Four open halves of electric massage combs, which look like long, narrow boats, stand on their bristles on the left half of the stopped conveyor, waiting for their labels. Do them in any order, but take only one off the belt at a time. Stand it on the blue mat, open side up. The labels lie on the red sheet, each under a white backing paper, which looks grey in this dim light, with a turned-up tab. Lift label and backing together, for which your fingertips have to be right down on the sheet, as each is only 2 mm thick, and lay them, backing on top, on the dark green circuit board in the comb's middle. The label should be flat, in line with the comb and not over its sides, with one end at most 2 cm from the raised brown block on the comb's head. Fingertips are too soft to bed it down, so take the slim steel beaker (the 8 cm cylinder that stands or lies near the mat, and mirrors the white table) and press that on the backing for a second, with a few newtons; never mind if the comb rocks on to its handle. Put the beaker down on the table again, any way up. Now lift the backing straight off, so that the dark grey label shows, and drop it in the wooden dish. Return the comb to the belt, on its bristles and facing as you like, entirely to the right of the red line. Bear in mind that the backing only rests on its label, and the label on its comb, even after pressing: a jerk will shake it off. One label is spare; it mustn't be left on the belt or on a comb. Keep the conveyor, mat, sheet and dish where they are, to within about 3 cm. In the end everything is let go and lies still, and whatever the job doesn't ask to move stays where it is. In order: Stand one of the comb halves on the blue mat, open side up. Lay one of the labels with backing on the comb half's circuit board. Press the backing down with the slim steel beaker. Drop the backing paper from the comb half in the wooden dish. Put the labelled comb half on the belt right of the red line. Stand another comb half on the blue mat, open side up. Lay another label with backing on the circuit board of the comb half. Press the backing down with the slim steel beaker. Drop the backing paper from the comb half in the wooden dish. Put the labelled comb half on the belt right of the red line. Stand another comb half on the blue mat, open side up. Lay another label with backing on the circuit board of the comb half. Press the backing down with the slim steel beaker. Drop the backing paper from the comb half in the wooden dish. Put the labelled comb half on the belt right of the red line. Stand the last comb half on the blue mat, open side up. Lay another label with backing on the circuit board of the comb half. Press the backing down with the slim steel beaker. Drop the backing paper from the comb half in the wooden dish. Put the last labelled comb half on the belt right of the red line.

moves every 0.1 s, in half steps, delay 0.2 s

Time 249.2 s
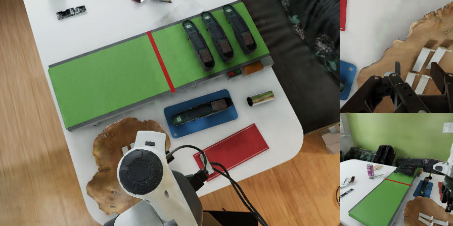C576 R492691257500600501426501433051e531538193

R608488615496422499511
R606492617496422499506
R605496619496422499511
R604498620494422498505
R603498622493422499509
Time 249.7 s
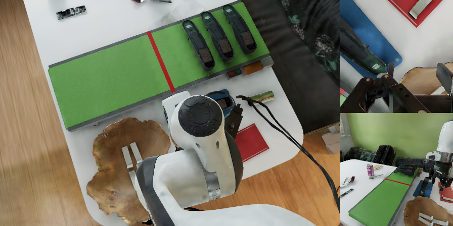C576 R514686279500600502468502405065e535539198

R601498623494422501505
R590512615494428501509
R581528604494434501505
R548548571493456502500
R521562545493476502500
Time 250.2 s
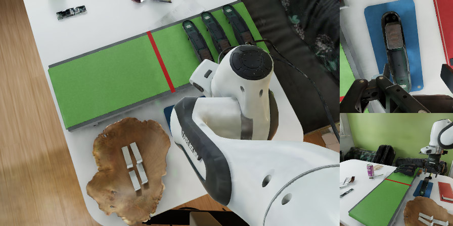C576 R535685301501600502518502402078e536543210

R498552522495490503500
R486532512496496505500
R486514512
R489502511
R493498509
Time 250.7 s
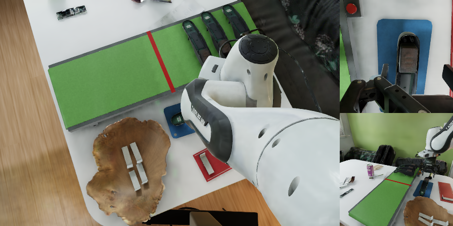C576 R541693307502600499533498406080e536549220

R492498507
R495500503
R496500502
hold
hold
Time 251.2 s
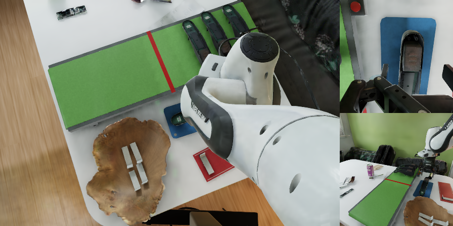C576 R540693308500600500532500405080e536549220

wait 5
R500516500
R500532500
R502550501
R502564504
R504568508
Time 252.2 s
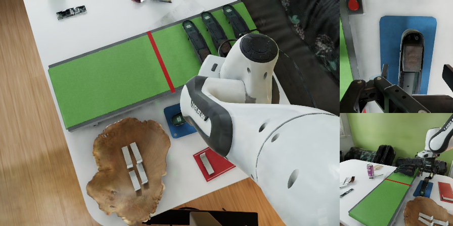C576 R540695307500600499532499405080e536550222

R504564508
R503544510503500500490
R503524510503500500490
R501508511503500500482
R500498510506500499491
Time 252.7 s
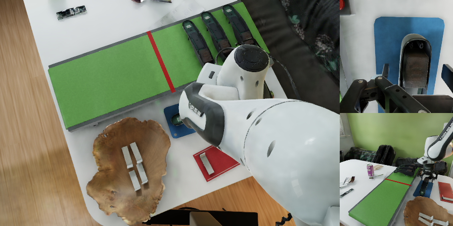C576 R540706307500600498532498405073e536555228

R499496507504500501460
R499496504504500501460
R502498501503500500460
R501498498501500498460
R500498497501498498460
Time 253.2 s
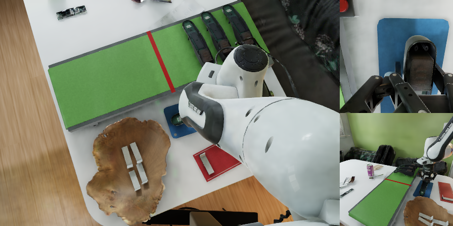C576 R540706308500600499532499405044e536556229

R500498497501498498460
R501480496500498500460
R501464496
R501428496
R501398493
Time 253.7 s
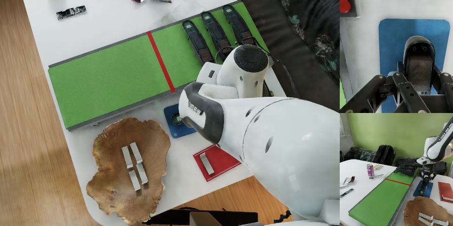C576 R540706309500600500532500405040e536556229

R501376488498520499490
R505368484497542498490
R505374481497560498490
R500382480495568496490
R487402490494572498490
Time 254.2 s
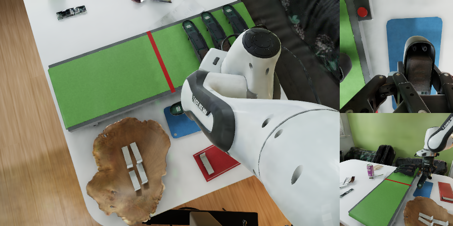C576 R540690311499600501522502402040e537550221

R477416500494574498490
R463440522494576498490
R453456540495576496490
R444474558495576496490
R438486569494576495490
